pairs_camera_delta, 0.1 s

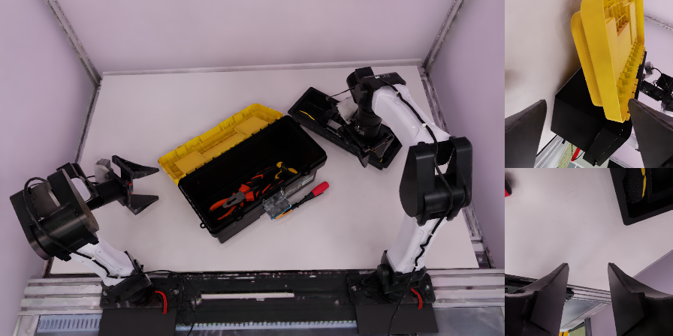R 307 -29 962, 13 45 89, 84 -52 14, 45. L -271 43 1012, 68 -32 65, 13 -83 -54, 88. Camera 956, -4 -51 -86

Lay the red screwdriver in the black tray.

R: position x=-15 y=+16 z=-22 rotation rx=+8.7 ry=+8.0 rz=+12.9 grip=+1 | L: position x=+0 y=+0 z=+0 grip=+1
